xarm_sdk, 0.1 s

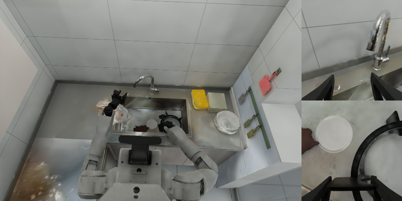R 594 -148 106, 41 23 -88, 41 -91 -4, 56. L 721 189 435, 91 -39 -13, -39 -92 0, 54. Camera -123 -39 1629, 55 0 -84, 3 -100 2
right.set_servo_cartesian([594.0, -148.4, 105.8, -177.3, -28.0, 23.2])
right.set_gripper_position(526)
left.set_servo_cartesian([720.8, 189.0, 435.1, 178.6, -82.4, -21.9])
left.set_gripper_position(508)

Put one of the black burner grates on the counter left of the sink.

right.set_servo_cartesian([612.5, -157.7, 153.7, -179.5, -29.9, 23.9])
right.set_gripper_position(141)
left.set_servo_cartesian([720.9, 189.0, 435.2, 178.8, -82.5, -22.0])
left.set_gripper_position(517)
